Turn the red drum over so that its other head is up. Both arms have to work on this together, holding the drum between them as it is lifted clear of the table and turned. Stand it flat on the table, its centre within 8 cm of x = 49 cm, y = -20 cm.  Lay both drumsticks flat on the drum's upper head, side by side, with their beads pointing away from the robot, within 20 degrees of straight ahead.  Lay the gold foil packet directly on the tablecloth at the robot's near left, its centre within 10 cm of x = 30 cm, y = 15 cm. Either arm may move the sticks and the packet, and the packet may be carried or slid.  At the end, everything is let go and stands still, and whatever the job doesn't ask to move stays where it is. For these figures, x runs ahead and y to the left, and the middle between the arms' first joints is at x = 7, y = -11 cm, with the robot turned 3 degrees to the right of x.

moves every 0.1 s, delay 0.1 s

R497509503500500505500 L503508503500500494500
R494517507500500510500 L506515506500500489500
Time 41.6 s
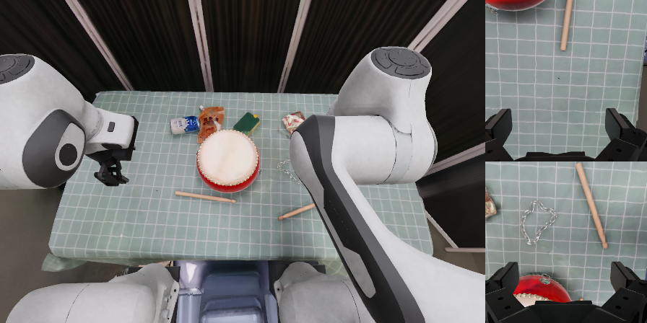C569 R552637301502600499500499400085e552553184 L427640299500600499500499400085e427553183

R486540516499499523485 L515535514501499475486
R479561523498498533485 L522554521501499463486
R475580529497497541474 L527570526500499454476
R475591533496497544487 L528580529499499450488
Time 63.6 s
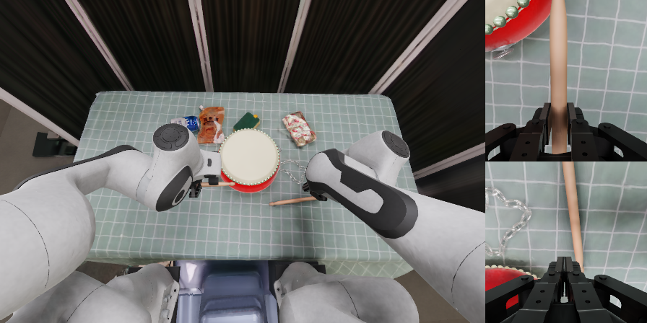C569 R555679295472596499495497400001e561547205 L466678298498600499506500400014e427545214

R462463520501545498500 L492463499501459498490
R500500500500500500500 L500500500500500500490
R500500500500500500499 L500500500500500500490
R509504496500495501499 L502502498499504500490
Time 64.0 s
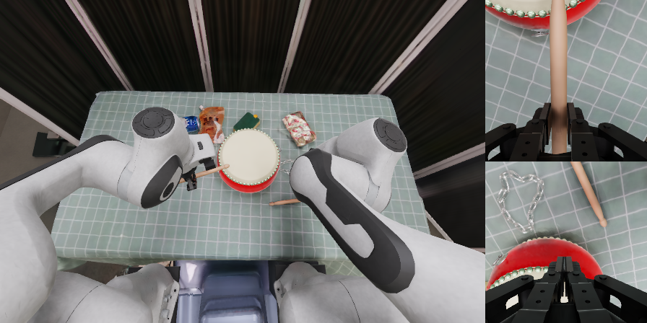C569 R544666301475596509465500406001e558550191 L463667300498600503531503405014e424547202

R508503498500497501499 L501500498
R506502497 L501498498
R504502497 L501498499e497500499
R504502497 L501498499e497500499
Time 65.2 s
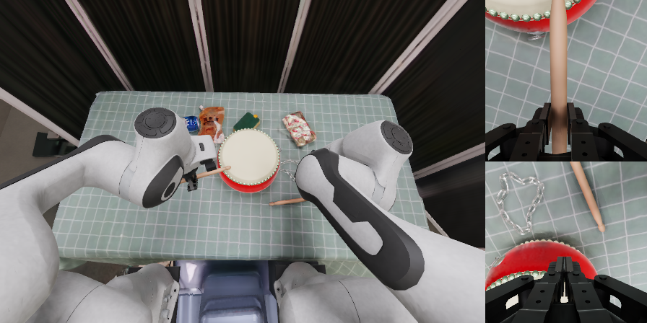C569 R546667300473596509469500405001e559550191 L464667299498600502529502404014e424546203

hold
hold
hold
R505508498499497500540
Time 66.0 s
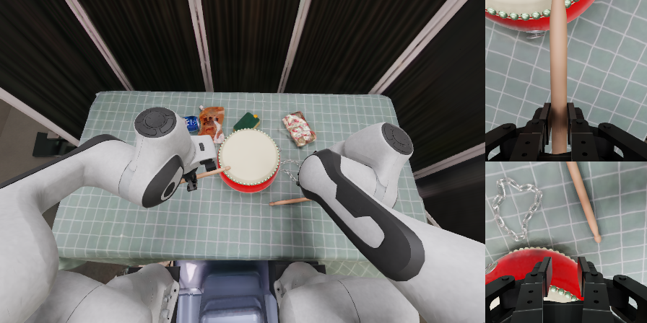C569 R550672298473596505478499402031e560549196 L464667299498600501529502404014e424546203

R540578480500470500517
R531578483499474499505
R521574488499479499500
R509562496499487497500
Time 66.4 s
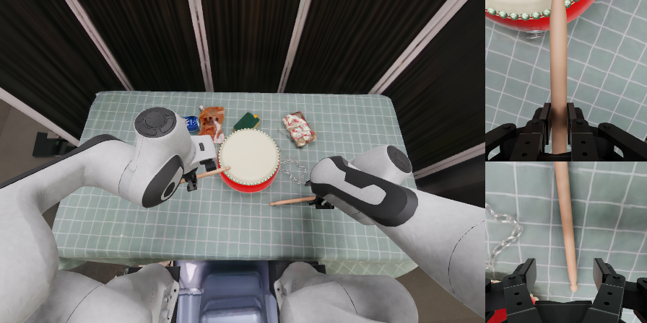C569 R561692290469595498506500400054e562546215 L464667299498600501529502404014e424546203

R502551503499492496500
R499536508499496495500
R498526510500498496500
R499515510
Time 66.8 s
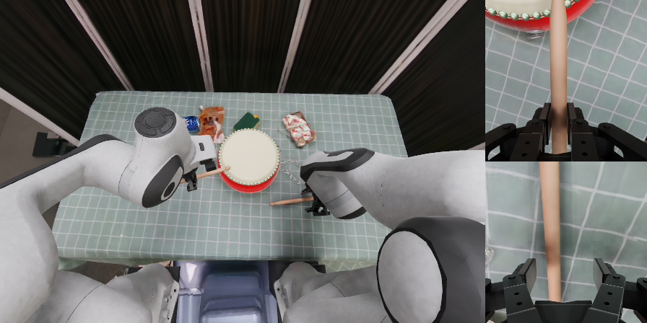C569 R562707287471595494515498401054e556548239 L464667299498600502529502404014e424546203

R498508509
R498503508
R497501508
R496500508
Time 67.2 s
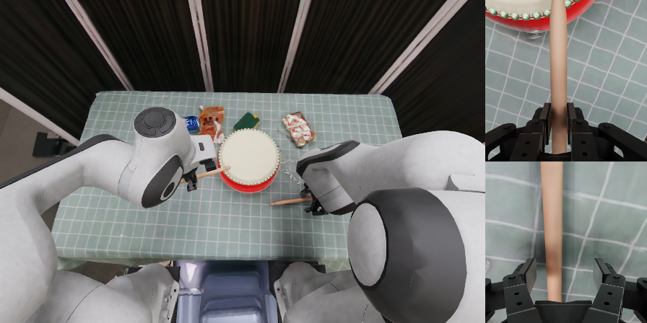C569 R562710288472596493516497401054e552550245 L464667299498600502529502404014e424546202

R496500508
R497500506
R498501504
hold
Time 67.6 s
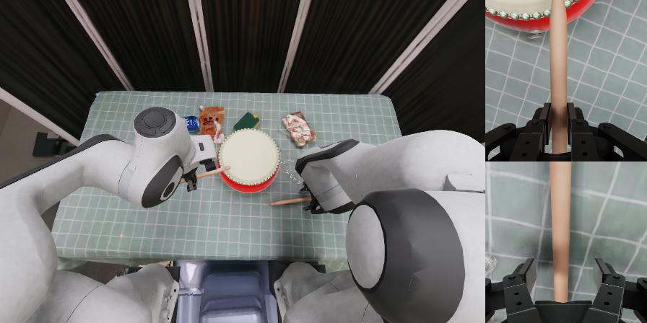C569 R561710290472596495515499401054e552550245 L464667299498600502529502404014e424546202

hold
hold
hold
hold
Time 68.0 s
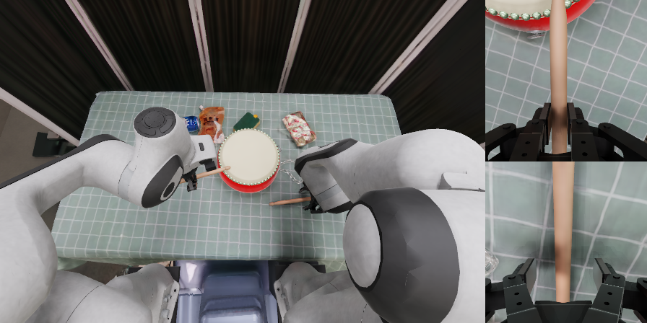C569 R561710290473596495515499401054e551550246 L464667299498600502529502404014e424546202

hold
hold
hold
R500499500500500501460 L500500501501497500490
R500499500500500501460 L499500502501494499490
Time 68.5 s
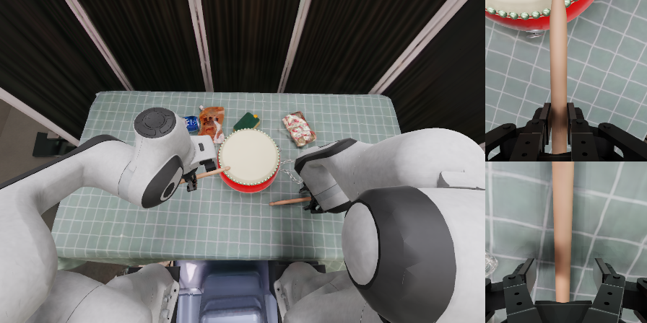C569 R561710290473596495515499401053e551550246 L464667299498600502530502405014e424546202

R500499500500500501460 L498500504501488499490
R500499500500500501462 L497499506501482499490
R500499500499500501476 L495499508500477499490
R499500498499500501486 L495499510500474499490
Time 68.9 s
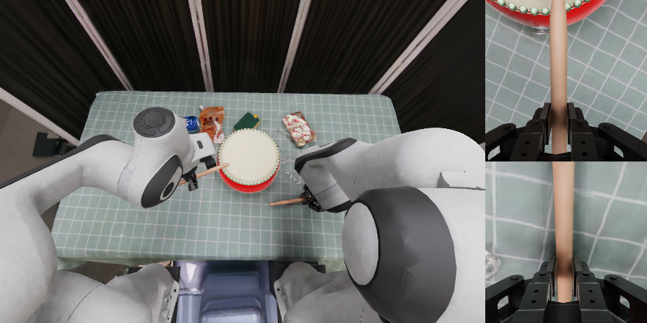C569 R561710291473596495515499401014e551550246 L463667299498600501542502409014e424546202

R499494499499500501486 L497499511500473499490
R498488500499501500486 L499498512500472498490
R496467502499504500490 L501498512500472498490
R490446505500507501490 L502499513500472497490
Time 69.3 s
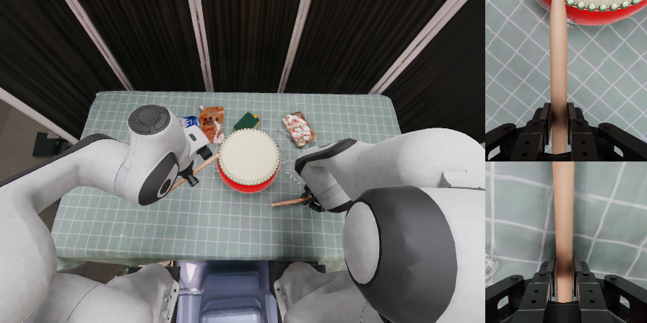C569 R563710290474596493516497401014e553549244 L460667301497600502565503424014e425547202

R481422508503512503490e548486371 L502499513499471497490
R474403509506517505490e541493347 L503500513499471497490
R472394510509520505490 L503501513498471497490
R474393509509522503490 L504501513498472496490
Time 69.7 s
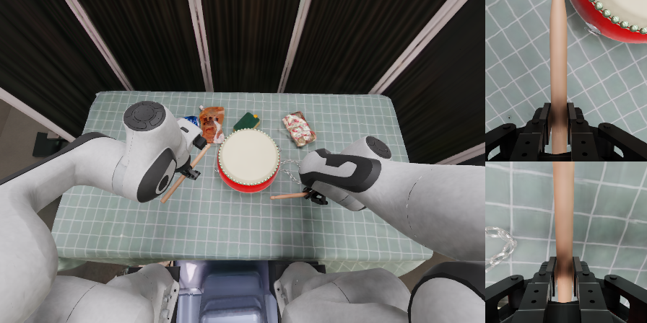C569 R560694294475596490507491401014e560546225 L458666303497600503584504446014e427547202

R470416511508528500490 L504502513498472496490
R466440513505534498490 L504503514497471496490
R460469517503542496490 L504504514497471497490
R455489521501548497490 L504504514497471497490
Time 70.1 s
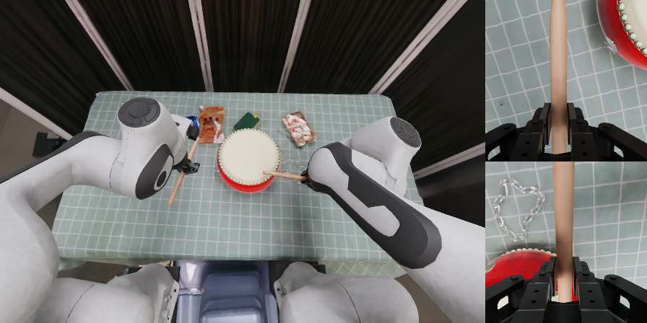C569 R550668300472596504479497402014e562549196 L456665305497600503596503473014e429547202

R453500525501552498490 L505505514496474497490
R453504528501553498490 L506505513496477496490
R454506530501552499490 L508506512496484496490
R454506533500552499490 L509506511496489496490
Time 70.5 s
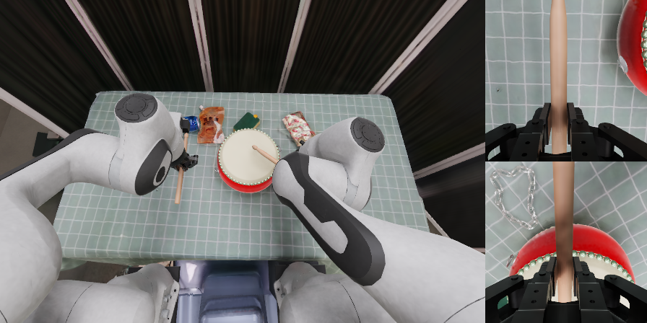C569 R535666307479596517434498425014e556548196 L455664307497600503600503498014e430547202

R456506535500551500490 L510506509496494497490
R458505538501551500490 L510506508496496497490
R467510536501543500490 L510506508497498497490
R475516532502535499490 L510506508497498497490
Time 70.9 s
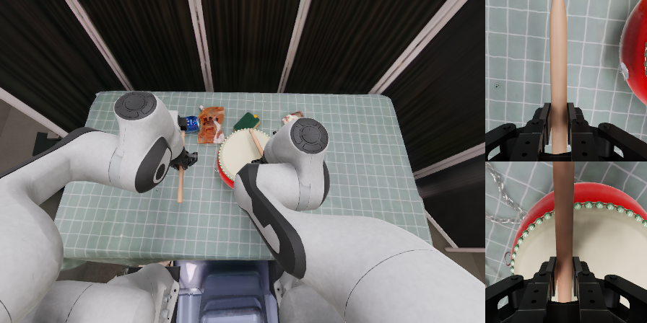C569 R520668314490597524406499467014e547547204 L455664308497600503600502505014e431546204

R488521524502523500490 L508506507497499497490
R496523518502514500490 L506506505497500498490
R502519512502507500490 L503505502
R503513510502504500490 L501503500
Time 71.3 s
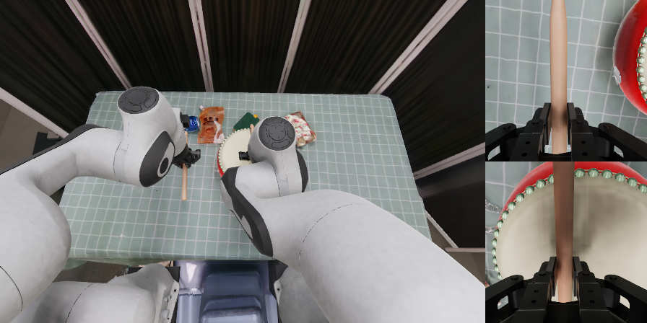C569 R515674319496597525401499489014e541546215 L457666310500600500600500507014e432546207

R502506509502503500490
R501501508503502499490 L498498498
R501500506503502499490e494501502 L498497498
R501499505503502499490 L498497498
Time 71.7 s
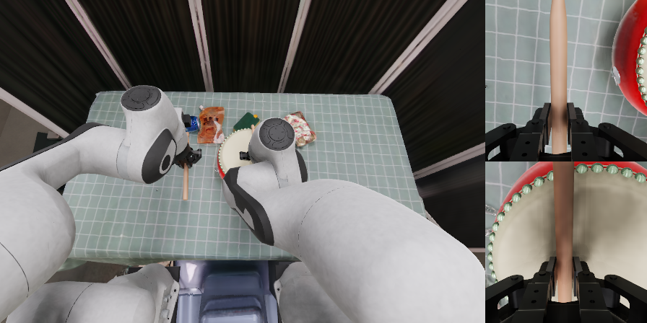C569 R515677320496597525400498490014e541546220 L457667310500600499600500506014e432546210

R501499505502502499490 L498497498
R502499504 L498497498
R502499503 L498497498
R501499503 L498497498
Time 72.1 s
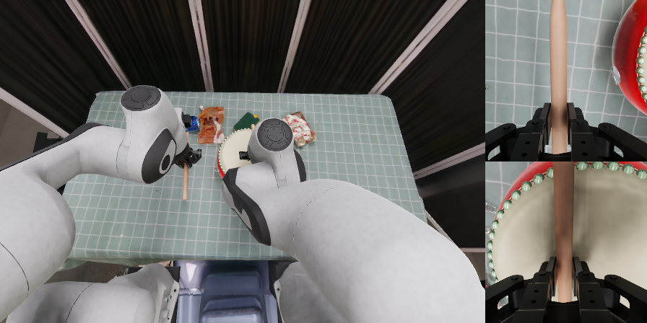C569 R515677321497597526400499491014e540546220 L457667310500600499600500506014e432546209

R501499502 L498497498
L499498498
L499499498
L499500498
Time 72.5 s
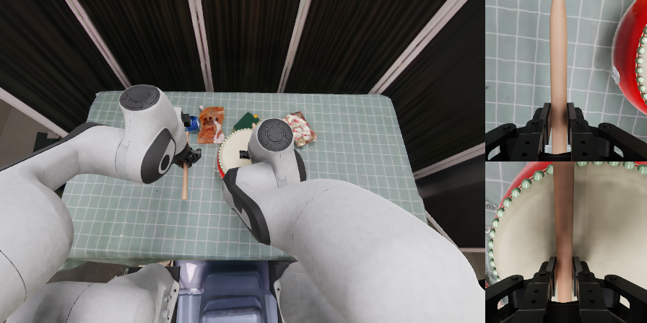C569 R515677322497596527400499492014e539546220 L457666310500600499600500506014e432546209

L499501498
L499502498
L499502499
hold
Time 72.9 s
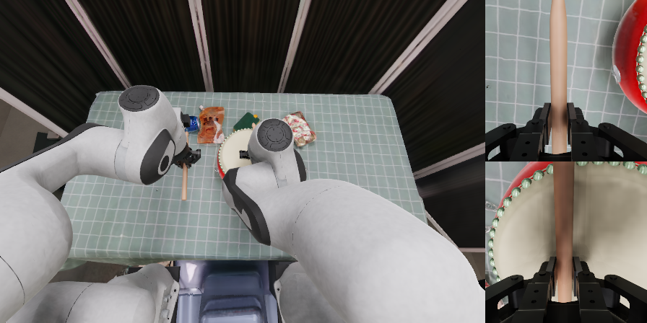C569 R515677322497596527400499492014e539546220 L457666310500600499600500506014e432546208

hold
hold
hold
R500499500500500500514
R500499500500500500512
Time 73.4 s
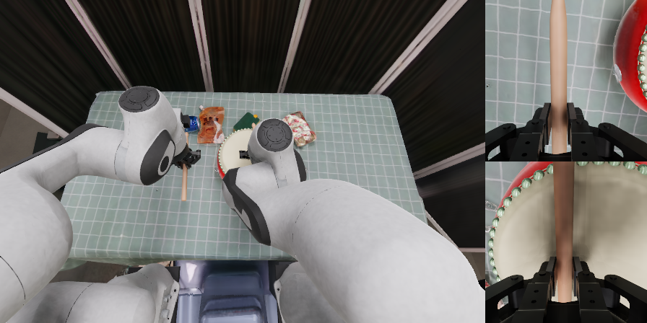C569 R515677322497596527400499492014e539546220 L457666309500600499600500506014e432546208

R500498500500500500512
R500498500500500500505
R501490500
R502482501
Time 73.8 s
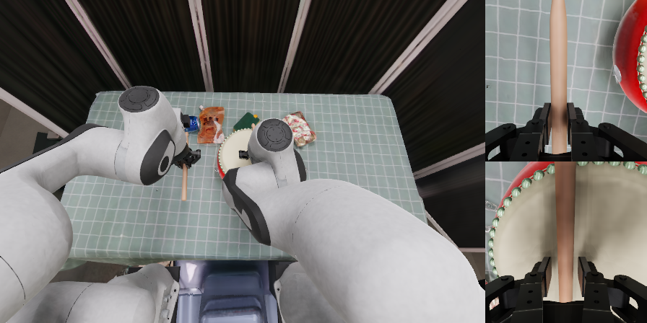C569 R515677322497596527400499492026e539546220 L457666310500600500600500506014e432546208

R511473511498498499507 L505500501
R520465520497495498507 L510500502
R534467537494491497519 L528501507
R546473550492487497513 L546501512
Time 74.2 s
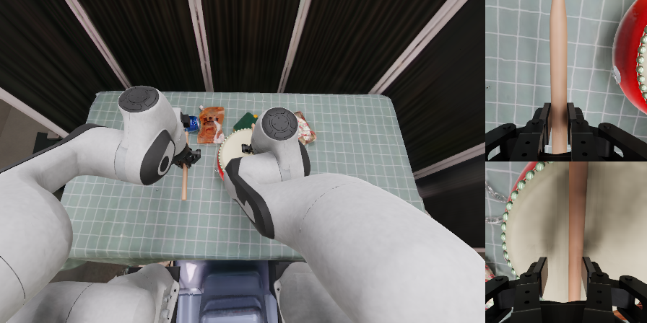C569 R519672326498597525400500491033e540546220 L457666310500600500600500506014e432546208

R555485560490486497526 L567502518
R557498567488485498515 L581505523
R553517570487484499522 L588509527497498500490
R548531571486484501511 L589513530496498500490
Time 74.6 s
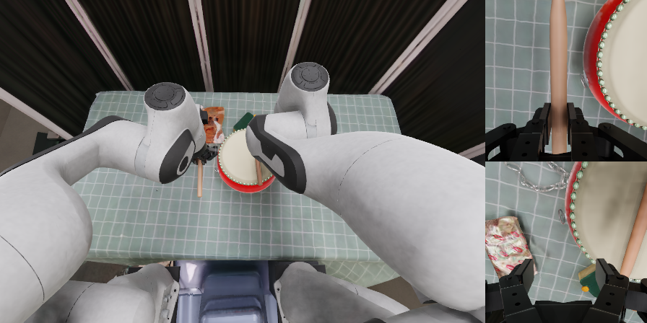C569 R537664342502598519402506480059e546546229 L472663312500600503600499504014e434546212

R545542571486484501517 L583517531496499501490
R543547571487484502509 L578520531496499501490
R538543565488485502516 L561527526497498501490
R533538559490487502508 L546533520497498501490
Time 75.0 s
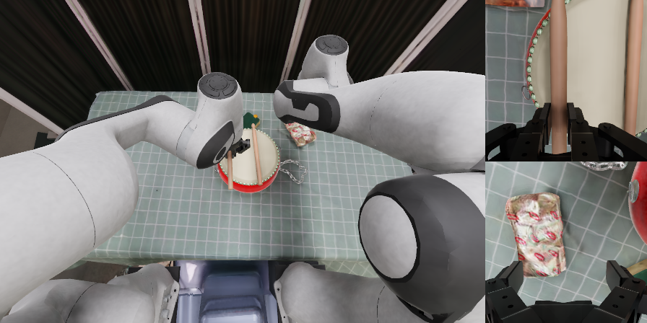C569 R554675361501600508406504467077e558553253 L494665318501600502600499504014e437546227

R521525543492490501507 L528534515497498501490
R509513529495492501500 L517531510
R499502515496493501500 L511524508
R494495506497494500500 L509518507
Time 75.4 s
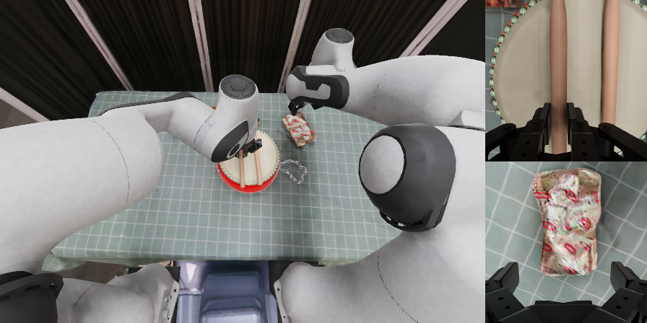C569 R563685374500600502408500461085e566564269 L502672321501600500600499504014e440549238

R493493501498495500500 L508512507
R492493500498495500500 L508509507
R491495499498495500500 L508508507
R491495499498495500500 L508508507
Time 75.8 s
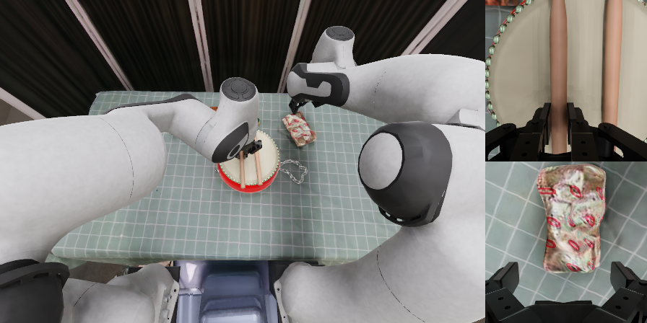C569 R563684375500600501408500460085e566565270 L502674321501600500600499505014e440549240

R492495499499497500500 L508508506
R494496500 L507507503
R497497499 L505505502
R500498498 L502502500
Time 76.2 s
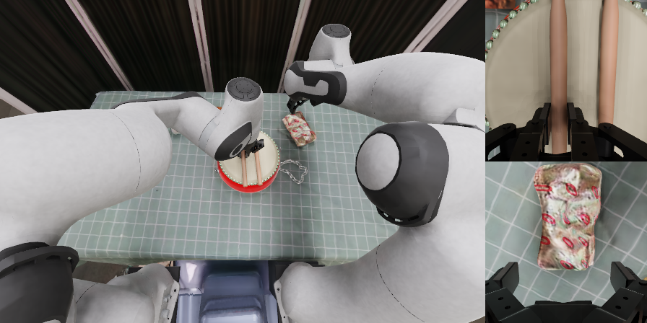C569 R561683375500600500410500457085e565565270 L504676323500600500600500506014e440550243

R502499498
R502499498 L498497499
R502499498 L497497499
R501499498 L497497498
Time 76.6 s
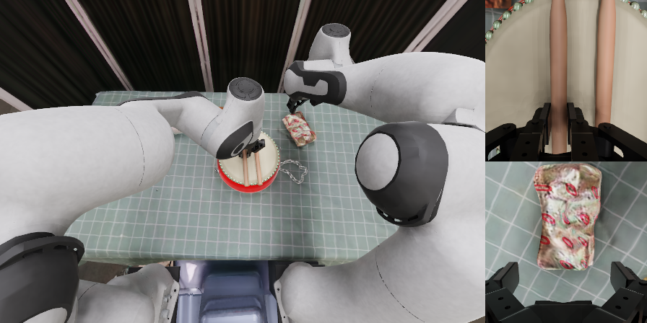C569 R561683375500600500410500457085e565565270 L504677323500600499600500506014e441551245

R500498498 L497497498
R499498498 L497497498
R498499498 L497497498
R499500498 L497497498
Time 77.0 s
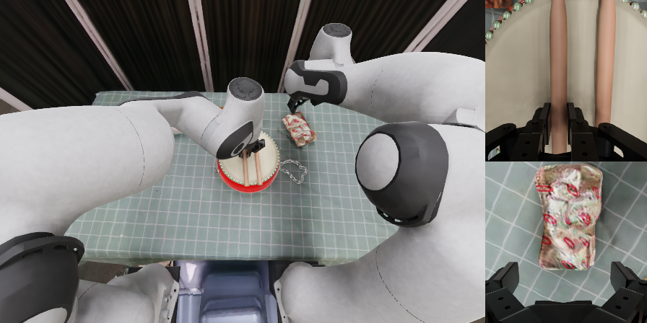C569 R562683375500600500410500457085e565565270 L504677323500600499600500506014e441551245

R499501498 L497497498
R499501498 L497497498
R499501498 L497498498
R499501498 L497499497
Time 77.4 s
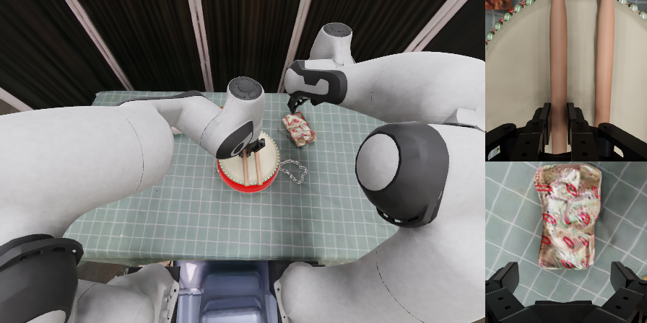C569 R561683375500600500410500457085e565565270 L504676323500600499600500506014e441551245

L498501497
L498501498
hold
hold
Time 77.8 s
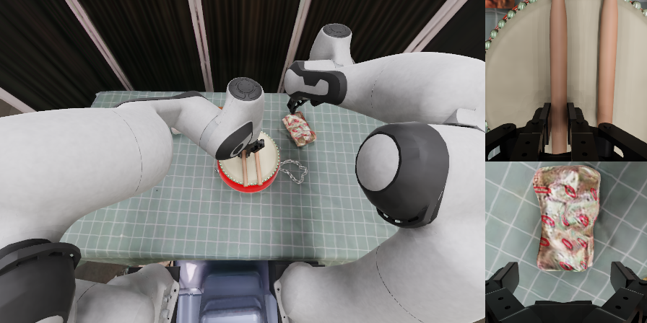C569 R561683374500600500410500457085e565564270 L504676323500600499600500506014e441551244

hold
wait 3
R501508502 L501500501500500499514
R501515503 L501500501500500499512
R501534506 L501499501500500499512
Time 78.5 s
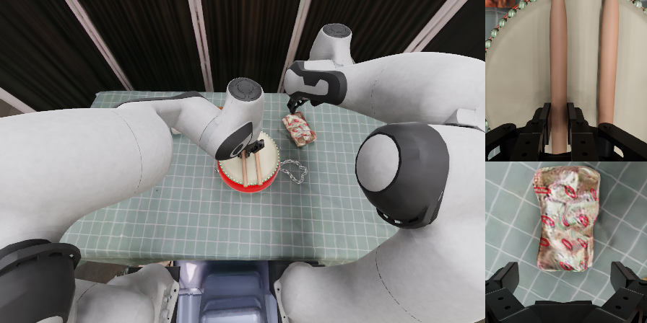C569 R561683374500600500410500457085e565565270 L503676323500600499600500506018e441551244

R501552510 L501498501
R501564512 L500490501
R501571514 L500482500
R502564514 L487471498
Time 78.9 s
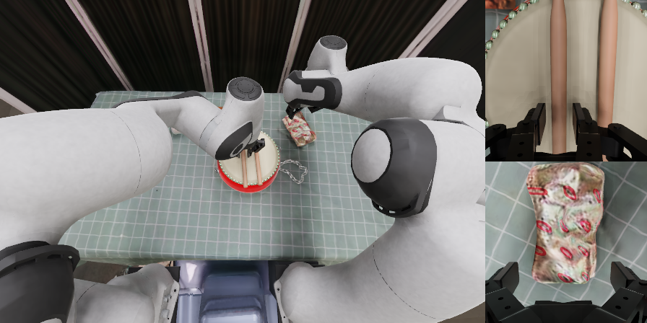C569 R561696373499600499410499457085e566569274 L503674323500600500600500506026e440550242

R502554515 L474462495
R502538517 L447463491499501500509
R502527517 L424468487500501500509
R501518516 L405475482500501500515
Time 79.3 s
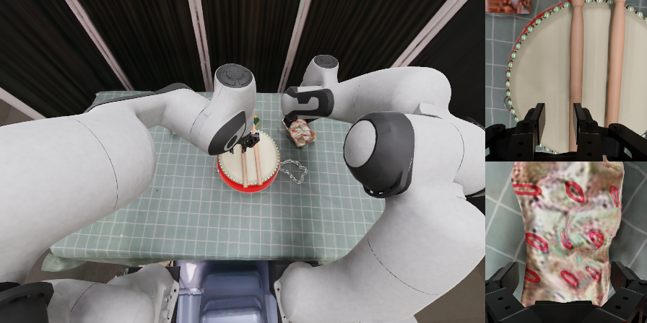C569 R562708373498600499410498456085e567575280 L496665323500600500600500506031e438548234

R501513514 L397480478500500500507
R501512514 L396482476500500499513
R501511514 L399482475500500499507
R501511514 L402482476500501498513
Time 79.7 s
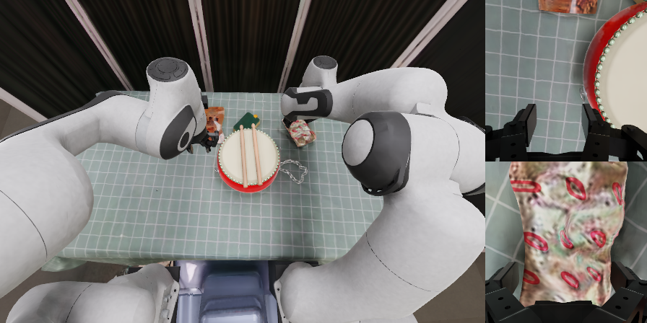C569 R562709374498600499410498456085e567576281 L465659319498600499600502507046e433545216

R501511514 L404482477500501498507
R501511512 L404482478500501498513
R500510509 L403482479500501499507
R500508505 L402482480500502500513
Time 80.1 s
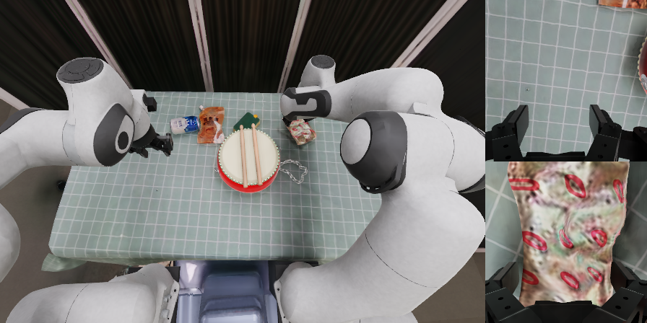C569 R562710376500600500410500457085e568577282 L434653314501600499600500508059e430547202

R500506502 L402483481500502501507
R500505499499500501460 L402483482500502501513
R500505498499500501460 L403483483499502501507
R500505498499500501460 L404482485499502500513
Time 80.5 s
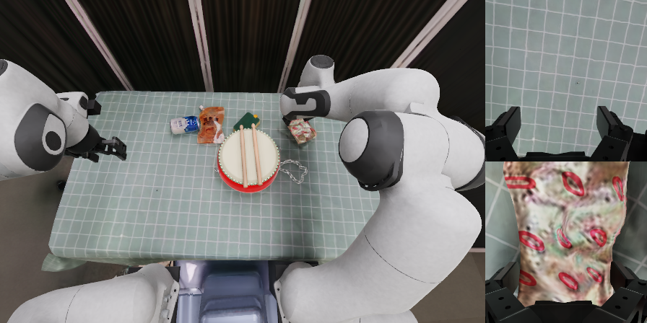C569 R562711378500600500410500457081e568579283 L404649308501600500600499508073e430548196

R500505497499500500460 L404480487499502500507
R500505497499500500460 L418483491498502501509
R500504497499500500460 L431488495497502501500
R500504497 L456496502496502501500
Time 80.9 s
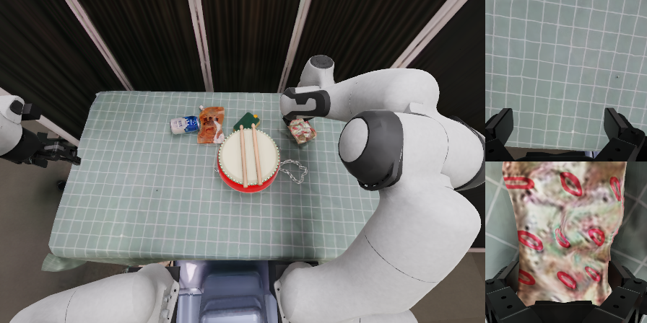C569 R562711378500600500410500457079e568579283 L377642302501600503600499508084e429548195

R500504497 L475502506495502501500
R500504497 L486505507495502501500
R500504497 L491505506495502501500
R500504497 L491504506495502501500
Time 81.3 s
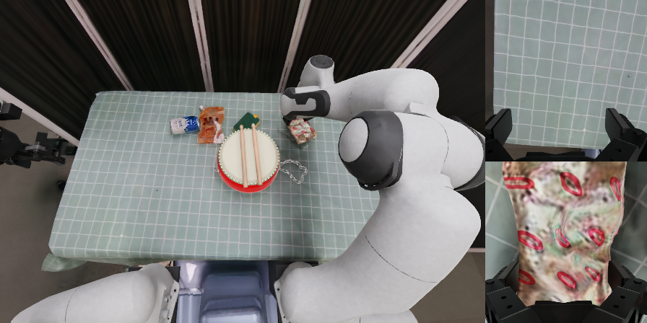C569 R562711378500600500410500457079e568579283 L371641301501600503600498508085e427547198

R500504497 L492503506496502501500
R500504497 L493502506496502501500
R500504497 L495502505497501501500
R500504496 L498502503
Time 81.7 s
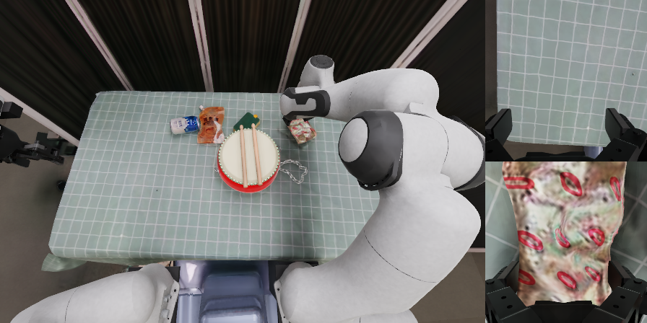C569 R562711378500600500410500457079e568579283 L369642302500600500600500506085e426547200

R500504496
R500504496
R500504496 L501498498
R500504496 L501498498
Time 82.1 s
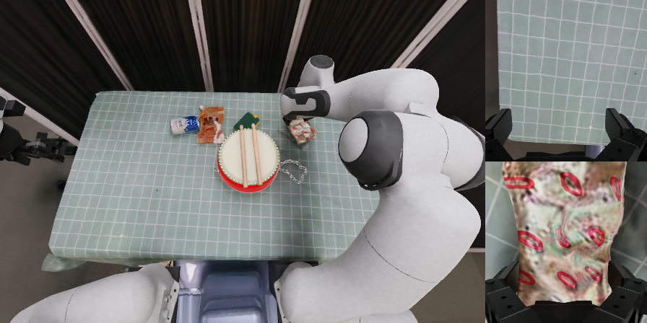C569 R562711378500600500410500457079e568579283 L368642303500600498600500506085e425546203

R500504496 L501498498
R500504496 L501498498
R500504496 L501498498
R500504496 L501498498
R500504496 L501498498
R500504496 L501498498
R500504496 L501499498
R500504496 L501499497
R500504496 L501500497
R500504496 L501501498
R500504496 L501502498
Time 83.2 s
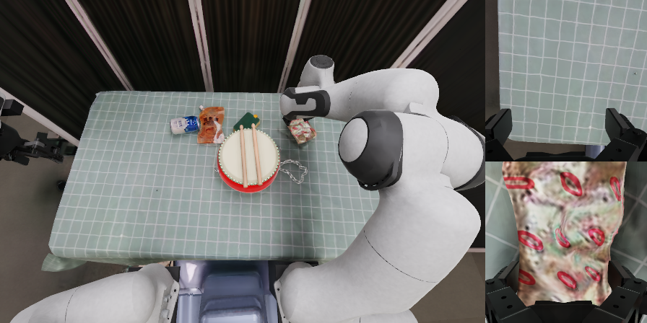C569 R562711378500600500410500457079e568579283 L369641303500600499600500506085e426546202

R500504496 L501503498
R500504496 L501502499
R500504496 L500501500
R500504496
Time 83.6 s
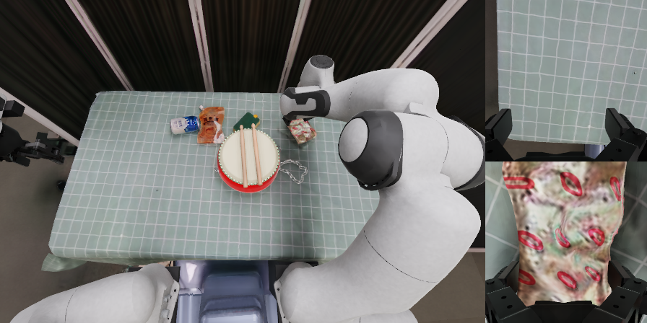C569 R562711378500600500410500457079e568579283 L369642302500600499600500506085e426547202

R500504496
R500504496
R500501496
R500499496
R498488495
R497477495
R492454491499499501490
R488432487499498500490
R482408480498497500490
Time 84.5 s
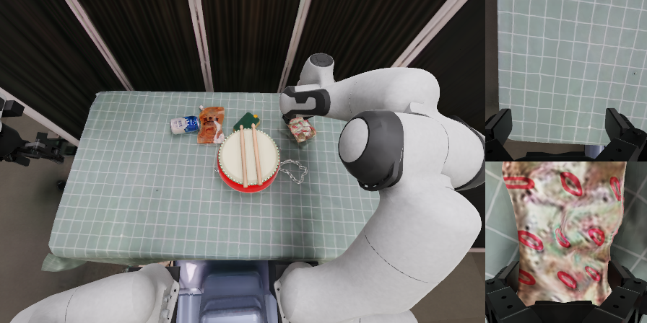C569 R561708379500600501410501457079e567578282 L369642303500600499600500506085e426547202

R478392472498497501490
R473390464498496501490
R471394456498495501490
R459416446498492501490
